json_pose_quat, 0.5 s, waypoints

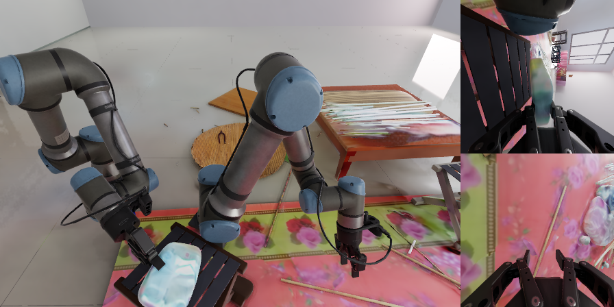R 44 -777 86, -27 -28 -92, -75 -54 38, 60. L -333 -325 333, -19 -91 -36, -7 -35 93, 32. Camera -538 -625 908, 71 37 -60, 46 -89 0
{"right": {"position": [0.044, -0.777, 0.086], "rotation": [0.188, 0.876, -0.440, -0.060], "gripper": 0.060}, "left": {"position": [-0.333, -0.325, 0.333], "rotation": [0.562, 0.821, -0.083, -0.058], "gripper": 0.032}}

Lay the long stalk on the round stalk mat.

{"right": {"position": [0.034, -0.801, 0.054], "rotation": [0.273, 0.776, -0.565, 0.070]}, "left": {"rotation": [0.563, 0.820, -0.083, -0.058], "gripper": 0.000}}
